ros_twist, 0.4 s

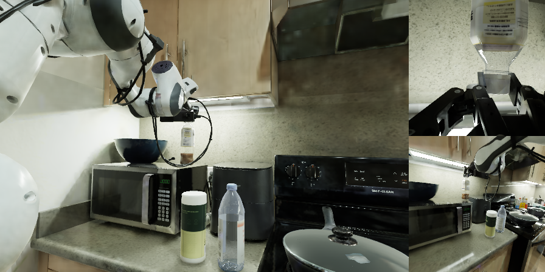R 841 221 498, 90 23 -38, -25 97 -1, 31. Camera -35 -296 364, 89 44 6, 44 -90 2

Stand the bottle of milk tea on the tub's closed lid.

twist: {linear: {x: -0.002, y: 0.000, z: 0.000}, angular: {x: 0.00, y: 0.00, z: 0.00}}
gripper: {position: 0.000}
